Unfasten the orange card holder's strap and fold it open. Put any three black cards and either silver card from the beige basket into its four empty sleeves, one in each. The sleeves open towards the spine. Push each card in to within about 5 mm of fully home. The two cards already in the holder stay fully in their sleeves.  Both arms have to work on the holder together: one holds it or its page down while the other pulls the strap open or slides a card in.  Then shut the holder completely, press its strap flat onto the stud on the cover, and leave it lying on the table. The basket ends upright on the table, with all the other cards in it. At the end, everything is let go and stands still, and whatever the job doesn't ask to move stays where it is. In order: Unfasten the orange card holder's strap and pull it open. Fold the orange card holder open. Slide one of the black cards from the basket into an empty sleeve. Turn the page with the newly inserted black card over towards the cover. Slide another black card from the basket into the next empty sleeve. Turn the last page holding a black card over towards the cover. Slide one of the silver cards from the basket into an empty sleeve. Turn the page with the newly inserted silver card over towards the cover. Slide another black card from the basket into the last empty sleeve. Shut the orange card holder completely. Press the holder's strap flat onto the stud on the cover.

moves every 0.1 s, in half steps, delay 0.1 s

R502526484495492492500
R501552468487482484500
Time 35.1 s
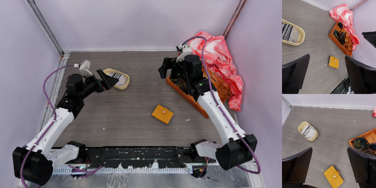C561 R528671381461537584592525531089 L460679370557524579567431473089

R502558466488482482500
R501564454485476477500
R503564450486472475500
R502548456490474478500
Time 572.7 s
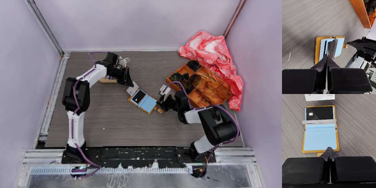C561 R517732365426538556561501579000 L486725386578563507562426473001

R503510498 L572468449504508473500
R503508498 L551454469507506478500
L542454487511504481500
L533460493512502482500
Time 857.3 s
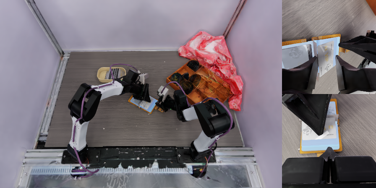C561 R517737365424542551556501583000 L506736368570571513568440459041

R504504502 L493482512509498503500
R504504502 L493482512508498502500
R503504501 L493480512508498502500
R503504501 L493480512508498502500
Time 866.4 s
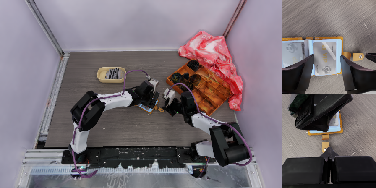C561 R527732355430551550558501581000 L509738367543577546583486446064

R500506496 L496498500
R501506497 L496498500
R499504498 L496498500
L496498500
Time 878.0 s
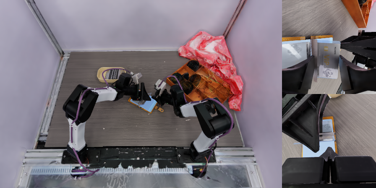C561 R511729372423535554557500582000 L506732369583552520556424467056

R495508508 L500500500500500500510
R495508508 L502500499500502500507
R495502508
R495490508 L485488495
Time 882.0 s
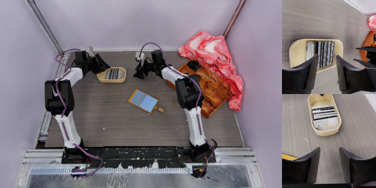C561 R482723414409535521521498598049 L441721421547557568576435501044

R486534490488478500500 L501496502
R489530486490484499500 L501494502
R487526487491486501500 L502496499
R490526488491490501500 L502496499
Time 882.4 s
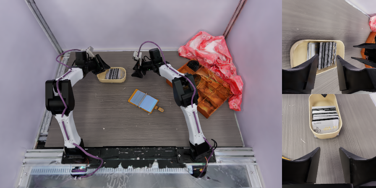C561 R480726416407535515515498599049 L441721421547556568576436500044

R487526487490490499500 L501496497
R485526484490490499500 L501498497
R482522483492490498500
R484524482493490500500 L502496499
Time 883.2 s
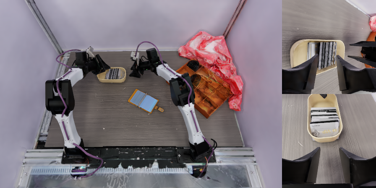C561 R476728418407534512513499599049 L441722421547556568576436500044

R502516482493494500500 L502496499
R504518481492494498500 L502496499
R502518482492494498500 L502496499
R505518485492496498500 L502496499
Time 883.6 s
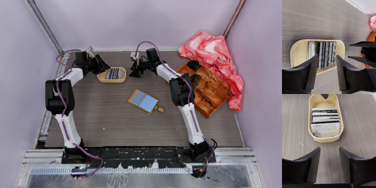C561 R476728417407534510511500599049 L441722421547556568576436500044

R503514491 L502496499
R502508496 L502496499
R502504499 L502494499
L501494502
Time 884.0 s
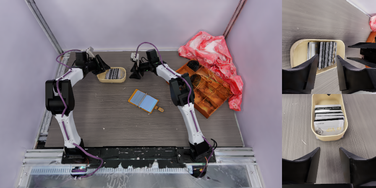C561 R476730415407535508509503600049 L441722421547556568576436501044

L501494502
R491502504501500502500 L501504502
R482504505500502504500 L502514503
R471506507502502506500 L504522502
R464500507503502508500 L504530502
R466494506504502507500 L504530502
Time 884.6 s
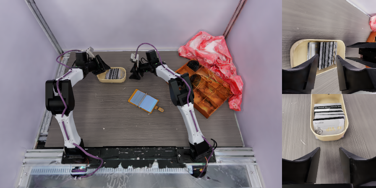C561 R474732415406534508510504599049 L441723421547556568576436500044

R471488507504502507500 L505532504
R476484511505502504500 L505536504
R483484514505502504500 L505538504
R482486512 L506542501
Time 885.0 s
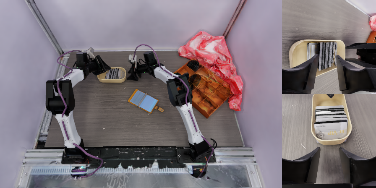C561 R471733415406533507509503600049 L442723421548554569576436498044

R480486510 L504546502
R480482510 L504548502493500500500
R483480511504504502500 L503550501493500500500
R488480510504504502500 L503546501493498500500
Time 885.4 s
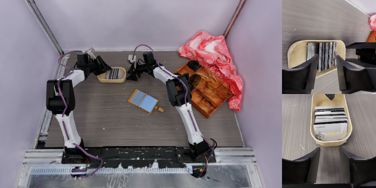C561 R470733415406533507508504600049 L442724421548554569576436498044

R490482511504504502500 L501540502494498502500
R490482511504504502500 L501536502494498502500
R490482511504504502500 L498536501494498502500
R490482511506504501500 L497536502494498502500
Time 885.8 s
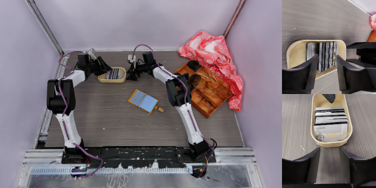C561 R470733415406532507509504600049 L443725421548554569576435497044

R493486512506504501500 L497536502494498502500
R495492508 L497534502494498502500
R502496506 L497522502
R502498503 L497506502
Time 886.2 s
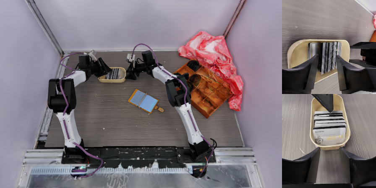C561 R469731416406532509510502599049 L443730421547557567577436500044

L499494503
L499492503
L499492503
L499492503
L499492503
L499492503
L499492503
L499492503
L499492503
L504492502
L508490502
L513488501
L517486501
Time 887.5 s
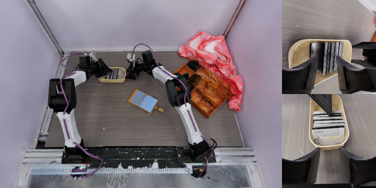C561 R469731416406532509510502599049 L443730421547557567577436500044

L520484501
L520482501
L518478502
L517474504
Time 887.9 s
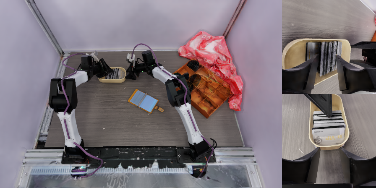C561 R469732416406532509510502599049 L445731420547557567577436500044

L517468504
R500496500 L520462501
R500496500 L521460499
R500496500 L519458497
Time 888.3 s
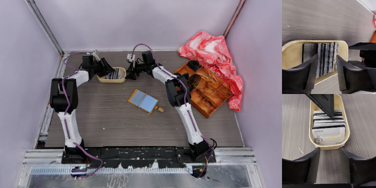C561 R469732416406532509510503599049 L447729421547557567577436500044

R500496500 L518454495
R501496502 L523450495
R501496502 L527444494
R500496500 L530442495
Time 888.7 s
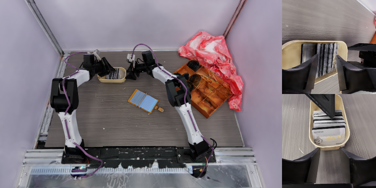C561 R469732416406532509510503599049 L448728421545558567578438502044

R500496500 L534442494504502495500
L536444493504504495500
R500496500 L538448492503504493500
R500496500 L539450491501504494500
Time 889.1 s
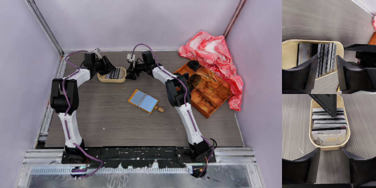C561 R469732416406532509510503599049 L450725422544558568578438502044

R500496500 L538452489501504494500
R500496500 L539454487501504494500
R500496500 L536456486501504494500
R500496500 L533456488
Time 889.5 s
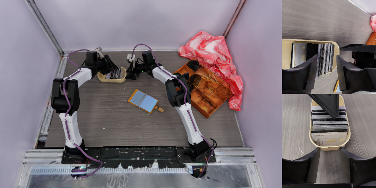C561 R469732416406532509510503599049 L454723422545557568578437501045

R500496500 L528458489
R500496500 L525460491
R500496500 L522462490
R500496500 L520464490
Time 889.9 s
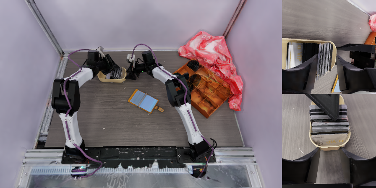C561 R469732416406532509510503599049 L455722422545558568578437502045

R500496500 L518464491
R500496500 L518466491
L518466491
L516468492
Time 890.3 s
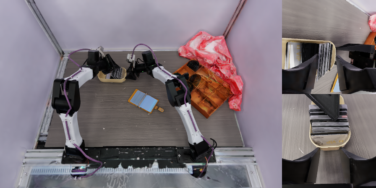C561 R469732416406532509510503599049 L456721421545558568578437501045

L508476495
L502488499
hold
L496504500
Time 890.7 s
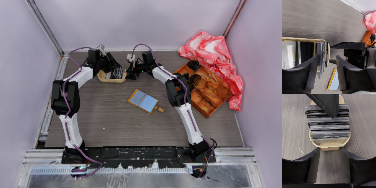C561 R469732416406532509510503599049 L458717421547556568577436500045

L496504500
L497502499
L497504499
hold
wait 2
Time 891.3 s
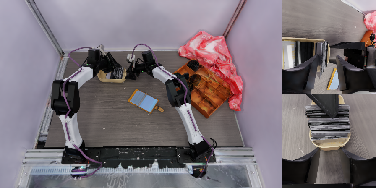C561 R469732416406532509510503599049 L458717420547556568577436500045

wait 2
L498508501
L498512501
L493514500
L488516500
L481522500
L475526502
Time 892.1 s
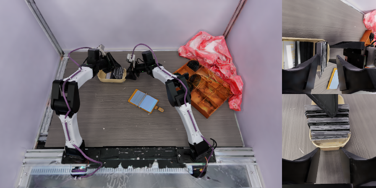C561 R469732416406532509510503599049 L458717420549556567576435499045

L471532502
L471534502
L471538502
L472542501
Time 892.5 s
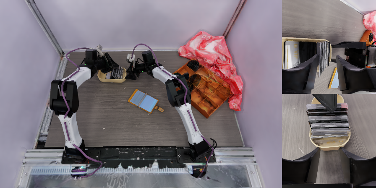C561 R469732416406532509510503599049 L455718421549555568575434499045

L472546501
L473550503
L475552502
L478556502
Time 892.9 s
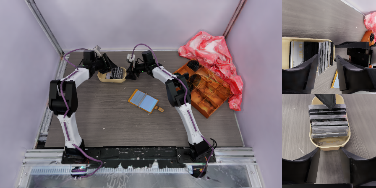C561 R469732416406532509510503599049 L452719421549554568575434499045

L479560501497500507500
L477566501494500506500
L476570499494498506500
L475572497493498507500
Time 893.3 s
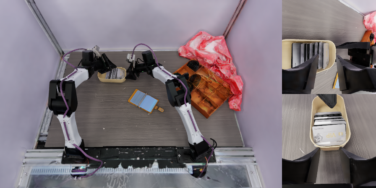C561 R469731416406532509510503599049 L450720421550553569575433497045

L475570497493498507500
L476564499493498507500
R506500501 L473560499494498506500
R510498501 L470556498494498506500
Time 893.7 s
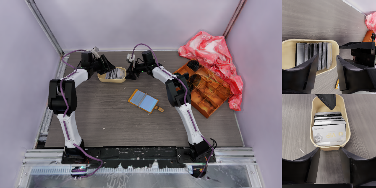C561 R469731416406532509510503599049 L449722421550553569575434497045

R516498499 L467552497494498506500
R521498499 L467546497493498507500
R548496490 L472536497493498507500
R575500483 L475524495493498507500
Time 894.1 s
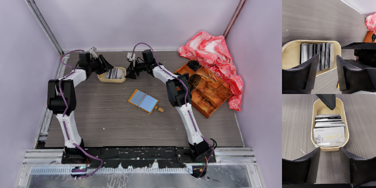C561 R469728415405530508509501600049 L445722422550552569575434497045

R571508485 L482524495492498505500
R575498487498506497460 L491504494492498510468
R573492481498508497460 L497482495493498512468
R557506475495506496462 L498480497496498512477
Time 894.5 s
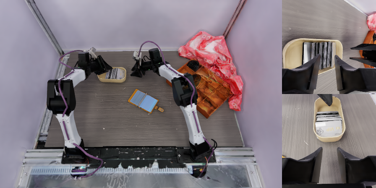C561 R480724413406531511512502599011 L445722421550555568575434498014

R559504466497512495489 L502480496497498521500
R562506460497520495500 L511486495498498530500
R552520459493518493500 L511494495497496528500
R552518459495524492500 L516498495497496533500
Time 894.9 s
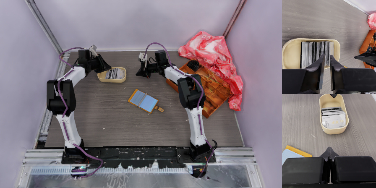C561 R488721405406532514516503599000 L447718421548557567579438497013

R552518462499530491500 L511502495497494535500
R547534462493528490500 L500504500497494533500
R548532460493530490500 L504502500498494534500
R548526464497534492500 L506506498498494537500
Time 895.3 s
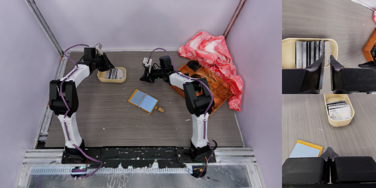C561 R493718398408534522524501597000 L451717421542562566584446496013

R545538463493530493500 L501510497497494533500
R545534456492532491500 L507510496497494535500
R547528458495532492500 L507516496496494538500
R542536461493528490500 L498520497496492534500
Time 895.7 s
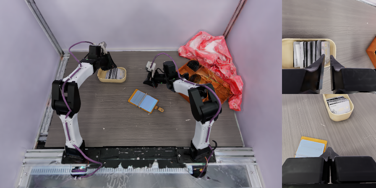C561 R500719389412536532534501594000 L455715420536566566589456496013

R544534455493530490500 L503524498495494537500
R546534453495534492500 L502534496493494540500
R541544457492530491500 L496536498492492536500
R543544448492530491500 L502544499492494539500
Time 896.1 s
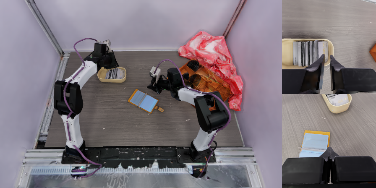C561 R506719380417539541545501589000 L459711420529567568594465494013

R543540453492532491500 L501558494488492541500
R538546456490528492500 L494562494488492536500
R541548457490522492500 L497560492489492538500
R540548467494514494500 L493558493489494538500
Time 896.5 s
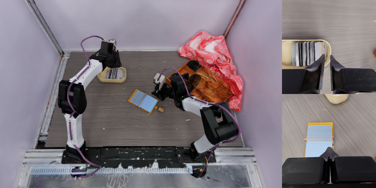C561 R511719373422539549553499585000 L463713420523571567596474494013

R543558460491512494500 L493552497491492537500
R537554469491510494500 L491550497490494533500
R533550481492508495500 L490554495491494530500
R527552487494508494500 L487554494491494527500
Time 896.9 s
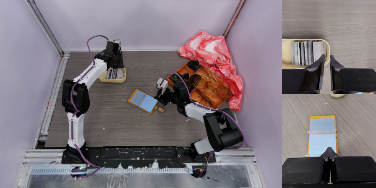C561 R514722368423540550554500584000 L465714420517573567598482494013

R526558485492506495500 L488554496491492527500
R522558483492506495500 L492552495492494524500
R520552487495504496500 L493550497494494523500
R520552487495504496500 L491550497493494522500
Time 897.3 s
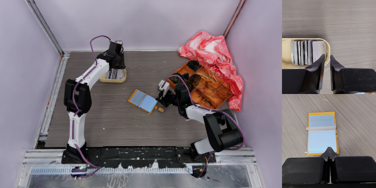C561 R516725366424540550555500583000 L467716419514574566599486494013

R520554487494504494500 L489548498494494523500
R520556487492504495500 L489548498494494523500
R517552489491504494500 L489546498493494522500
R515550490491504494500 L486546497493494519500
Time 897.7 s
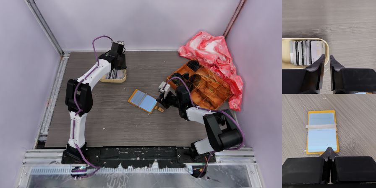C561 R517726365424539551555499583000 L468716419513574566599488494013

R513548491490504495500 L482544498493494519500
R512550490490504495500 L479544497493494519500
R514550489488504493500 L481544496493494519500
R514552489487504494500 L482544498493494519500
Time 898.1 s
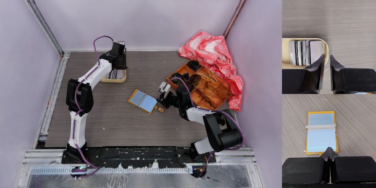C561 R517726365423538552555498583000 L468717419512574566599489495013

R512548490488504493500 L483540496494494516500
R511530495492504495500 L486526497496496512500
R507512500 L492508498500498507500
R504498507 L494494502
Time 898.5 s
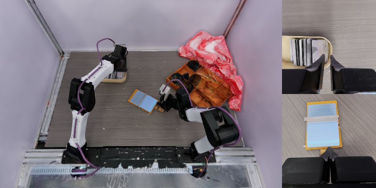C561 R519732363425543549556502583000 L466723419505577563600496497013

R503498505 L498492501
R502498503 L501492502
L503494501
L503494501
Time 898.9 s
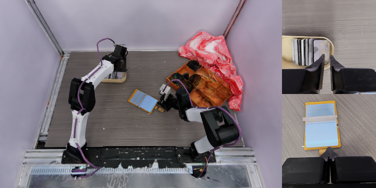C561 R519732364425543551557501582000 L465723419504577564600497497013

L503494501
L503494501
L503494501
L503494501
L503494501
L503494501
R500482500 L487492501501500487531
R502466499 L471490502501500476531
